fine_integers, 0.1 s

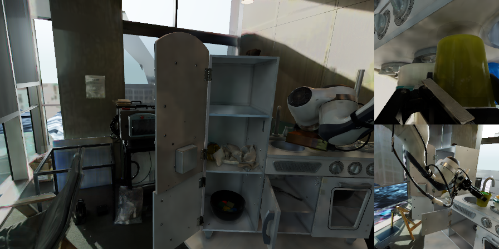R 542 -348 64, 25 -81 -53, 96 30 0, 72. Camera 37 502 293, 88 -41 -23, -42 -91 3
54173,-34763,6359,13182,17851,-7286,7220

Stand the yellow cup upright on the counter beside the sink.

52671,-34675,6242,13031,17226,-7772,3244
